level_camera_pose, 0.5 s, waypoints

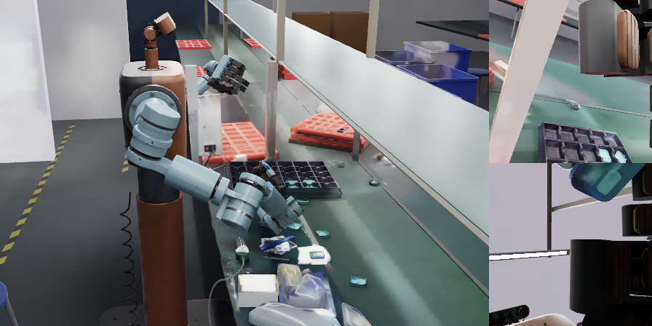R 71 661 1754, 5 -98 18, 55 -13 -82, 33, tips -68 -75 105, -80 -124 116, -52 -124 110, -14 -82 62, 5 -92 54. L -16 505 2281, 77 63 11, 46 -42 -78, 59, tips -74 72 109, -83 142 115, -60 153 113, -12 83 61, 8 92 53. Camera 853, 0 34 94, 100 0 0
R518665689505402518555487418033t500500500i500500500m500500500r500500500l500500500 L496626820577563511546458422059t500500500i500500500m500500500r500500500l500500500

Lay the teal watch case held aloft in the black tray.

R515669688500402522558483420031 L496627821576564511547457423060i500499500m500499500
